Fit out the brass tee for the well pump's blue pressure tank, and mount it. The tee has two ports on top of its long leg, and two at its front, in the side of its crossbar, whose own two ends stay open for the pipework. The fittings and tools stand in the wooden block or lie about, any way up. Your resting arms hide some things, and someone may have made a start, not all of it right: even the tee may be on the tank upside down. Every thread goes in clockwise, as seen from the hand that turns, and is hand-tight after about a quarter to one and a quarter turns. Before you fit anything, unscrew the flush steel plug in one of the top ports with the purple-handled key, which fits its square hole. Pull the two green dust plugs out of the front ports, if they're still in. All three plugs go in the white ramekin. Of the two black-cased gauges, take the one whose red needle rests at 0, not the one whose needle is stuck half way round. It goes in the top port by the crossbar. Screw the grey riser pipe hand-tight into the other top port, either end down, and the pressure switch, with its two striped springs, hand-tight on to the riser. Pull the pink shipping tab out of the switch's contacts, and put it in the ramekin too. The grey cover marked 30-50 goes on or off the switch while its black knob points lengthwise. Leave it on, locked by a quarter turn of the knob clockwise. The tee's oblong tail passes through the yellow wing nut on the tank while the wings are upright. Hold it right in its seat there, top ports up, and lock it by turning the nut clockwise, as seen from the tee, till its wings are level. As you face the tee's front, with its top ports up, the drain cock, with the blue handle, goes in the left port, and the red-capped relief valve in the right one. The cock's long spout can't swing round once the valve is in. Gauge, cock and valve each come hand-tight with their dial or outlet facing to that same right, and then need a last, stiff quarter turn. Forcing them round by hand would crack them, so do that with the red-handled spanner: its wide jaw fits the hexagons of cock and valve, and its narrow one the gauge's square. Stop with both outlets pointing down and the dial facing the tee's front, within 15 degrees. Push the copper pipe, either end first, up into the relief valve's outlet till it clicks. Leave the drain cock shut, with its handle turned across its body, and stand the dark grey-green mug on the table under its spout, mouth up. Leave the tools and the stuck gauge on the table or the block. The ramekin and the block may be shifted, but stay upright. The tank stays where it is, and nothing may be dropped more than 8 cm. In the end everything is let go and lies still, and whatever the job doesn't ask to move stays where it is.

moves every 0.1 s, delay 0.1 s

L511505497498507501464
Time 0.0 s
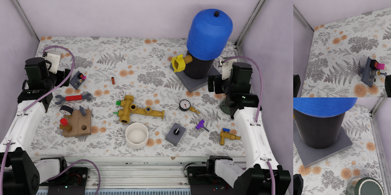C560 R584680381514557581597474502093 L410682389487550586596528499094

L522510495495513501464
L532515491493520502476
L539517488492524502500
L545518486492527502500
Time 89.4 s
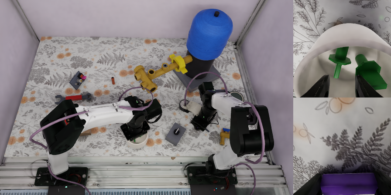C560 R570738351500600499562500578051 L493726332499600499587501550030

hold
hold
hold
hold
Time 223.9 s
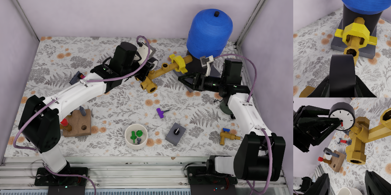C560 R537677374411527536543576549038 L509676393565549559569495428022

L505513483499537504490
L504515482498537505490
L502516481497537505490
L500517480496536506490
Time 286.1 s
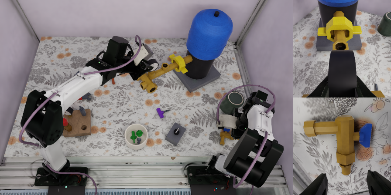C560 R603723337508600503524495597042 L509679393578549539547497412022

hold
hold
hold
hold
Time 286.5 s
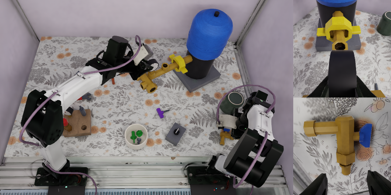C560 R603723337508600503524495597042 L509679393578549539545498411022

L501499499500500500523
L501499499500500500523
L501499500500500500522
hold
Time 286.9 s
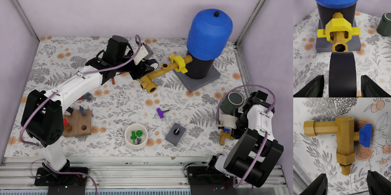C560 R603723337508600503524495597042 L509678393578548539545498411042

L500504498
L500505498
L500504498
L499504498
L500504498
L499504499
L500504499
L499504499
L500504499
L499504499
L499504499
L499504499
L499504499
L499504499
L499504500
L499504500
L499503500
L499503500
hold
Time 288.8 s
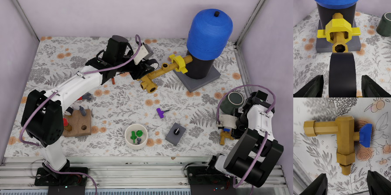C560 R603723337508600503524495597042 L509679393578549539545498411043

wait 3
R501502500
R503504500500498500500
R503506500
R504509499
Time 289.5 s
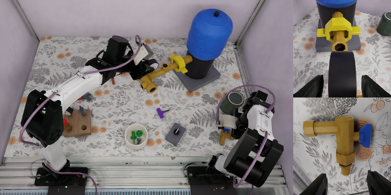C560 R604724337508600503523495597042 L509679393578549539545498411043

R503509500
R503510501
R503510502
R503510502
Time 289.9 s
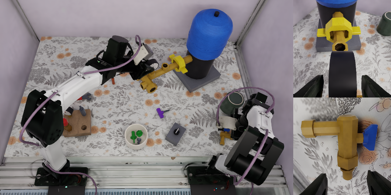C560 R604727337507600502523496597042 L509679393578549539545498411043

R503509502
R504509503
R504511502
R503512502
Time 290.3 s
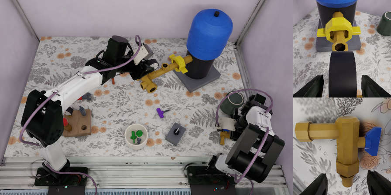C560 R604730337507600502522496597042 L509679393578549539545498411043

R502509501
R502508502
R503507502
R502509501
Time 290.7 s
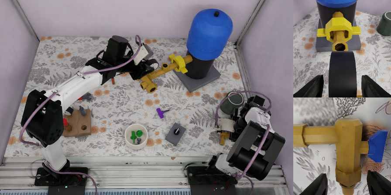C560 R605733337508600502522496597042 L509679393578549539545498411043

R501509499500500501500
R500509498
R500506498
R500504499
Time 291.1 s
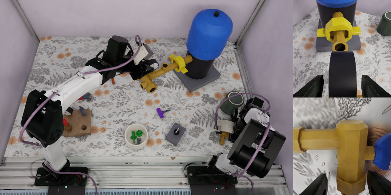C560 R605735336507600502523497597042 L509679393578549539545498411043

hold
hold
hold
hold
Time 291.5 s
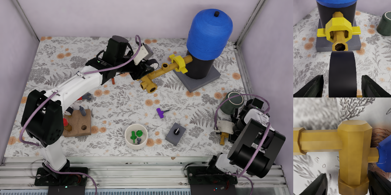C560 R605736336507600502523497597042 L509679393578549539545498411043

hold
hold
hold
R499500501499499501460
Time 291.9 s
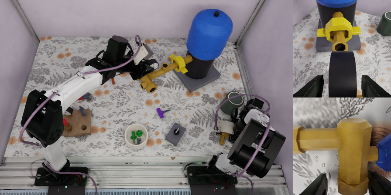C560 R605736336508600502522496597042 L509679393578549539545498411043

R499500501499500501460
R499500501500500501472
R499499501500500501474
R499499501500500501474
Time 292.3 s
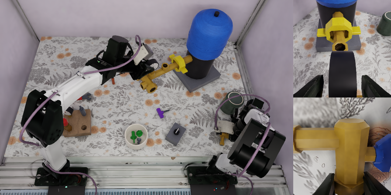C560 R605736336507600502522497597026 L509679393578549539545498411043

R499499501500500501474
R499499501
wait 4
R494494497498501502490 L496499496
R489490493496502504490 L491497493499501500500
R481482495497503506490 L484493490
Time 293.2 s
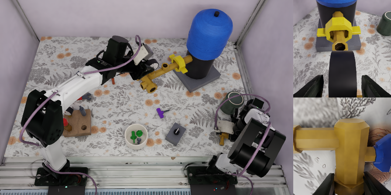C560 R604736335505600501522498597026 L509680393578549538545498411043

R478476502498505505490 L479483489502501500500
R471472510501504504490 L475475487506501500500
R465471514502504504490 L474468484510502500500
R469477511502504503490 L480468484510503500500
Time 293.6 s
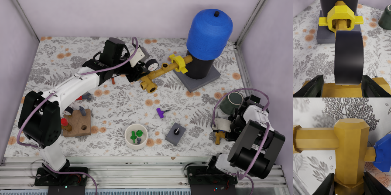C560 R597731336498600497522503597026 L504682391576552539547497412043

R466479511501504504490 L483475481512504502500
R465480511501504505490 L486483479514504505500
R465480513502504504490 L486490476514504506500
R462479515503504505490 L487490475517504507500
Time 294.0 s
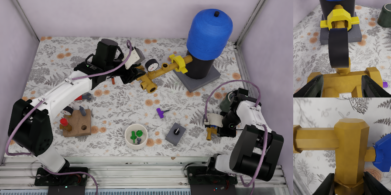C560 R586727339492600497521505598026 L499678387576551541545505411043

R461479515503504505490 L488489474519504508500
R462478515503503505490 L492489474519504508500
R461478516503503506490 L494489474521505508500
R460479515502503507490 L494489476522504508500
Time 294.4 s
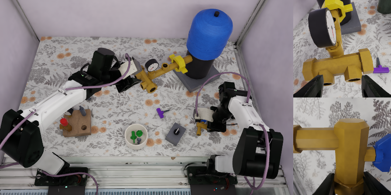C560 R574722342486599497519505598026 L496680379572553544540519410043

R461481514502503507490 L494491478521504508500
R459482514501503507490 L494490479521504508500
R458481515501503507490 L495489480522504508500
R459481515502502507490 L494490481521503508500
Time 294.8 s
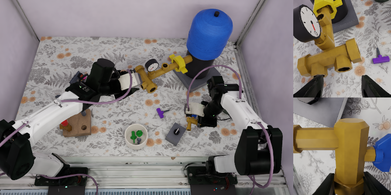C560 R562718346480598497516507598026 L494682371569554548533535412043

R457480516502502507490 L495491481521503508500
R456480515502501507490 L495490482521503509500
R459481515502501507490 L495491484520503508500
R457481516502501508490 L495491485521503508500
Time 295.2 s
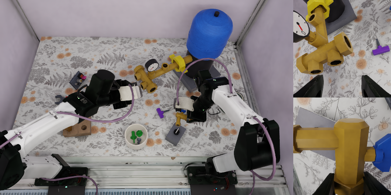C560 R549714349474596496513508599026 L494684364567553552525550417043

R457481515502501508490 L495491485521503508500
R458481515503500508490 L496491486520502508500
R456480515503500508490 L497490486521502508500
R455479516503500509490 L497490487522502508500
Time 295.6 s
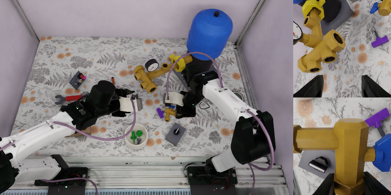C560 R537710352468595494510510599026 L493685358564552557515564424043

R459480516503501508490 L497490489520502507500
R459481515503501508490 L497490489522502509500
R461481514503501508490 L498489488523502509500
R470484512504501507490 L499490486525503511500
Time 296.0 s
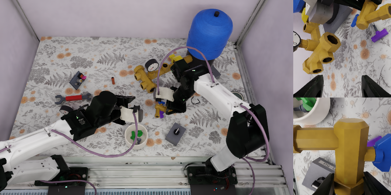C560 R526707355464593492508511599026 L494687352562549561504576435043

R480487509504501505490 L500490486526503511500
R489490506504502504490 L500489490527502512500
R492490507504502503490 L501488492527501511500
R492490507504501503490 L502488495527501511500
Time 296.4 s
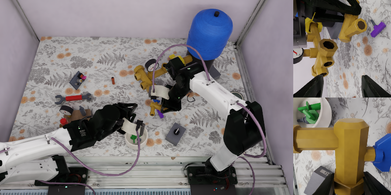C560 R522705355462592491508512599026 L495689346560545566489587451043

R492490507505501503490 L503487496527500511500
R492491506504501503490 L505488498527500511500
R494494505504500503490 L507491499526500512500
R497495504503500502490 L507495502522500512500
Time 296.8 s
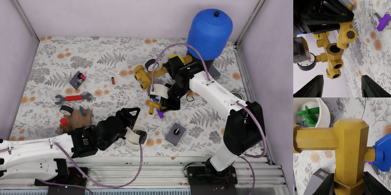C560 R521704356460592493508511599026 L497689342558537573475593472043

R498495503 L506496504518499510500
R500496501 L505495504515499507500
R500497500 L503494503511499504500
R501498500 L503496502509499504500
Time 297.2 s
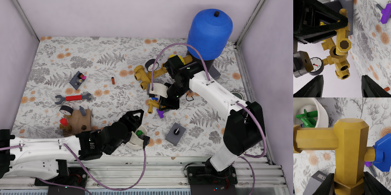C560 R520704357459591494508510599026 L500691342555533577463592487043

R501498499 L503496503508499504500
L504499503508499504500
L503499502506500504500
L502496501505499501500
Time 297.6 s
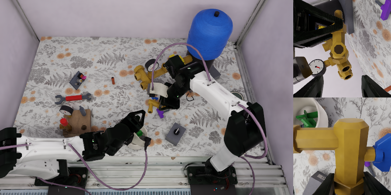C560 R520703357459591496508509599026 L501692343553532578458590492043

L500494500504499500500
L500493500503499499500
L500495501
L499495501
